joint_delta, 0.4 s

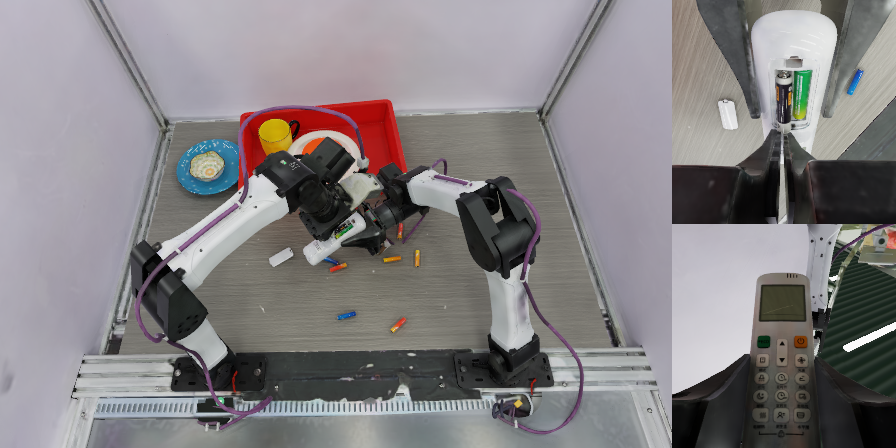R joints 30 120 80 -49 -83 91, 247 34 175, -49 87 -11, -87 -49 0, 47. L joints -44 94 94 -69 5 14, 239 61 197, 19 -31 -93, -86 -51 -1, 4. Camera -176 18 947, 50 3 -86, -1 -100 -4

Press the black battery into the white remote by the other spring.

R506503505487495488489 L485527541538504480499
